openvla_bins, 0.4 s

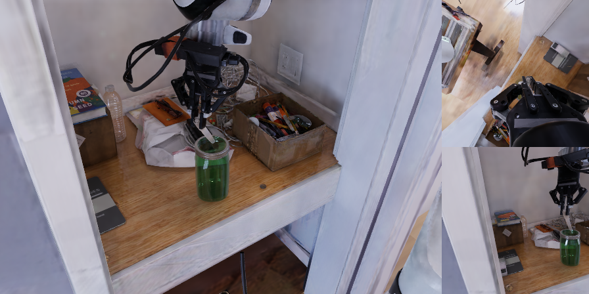R -48 -55 837, -11 92 39, -92 -24 31, 16. Camera 756, 0 -80 -60

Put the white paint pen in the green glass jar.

138 138 163 117 125 131 0
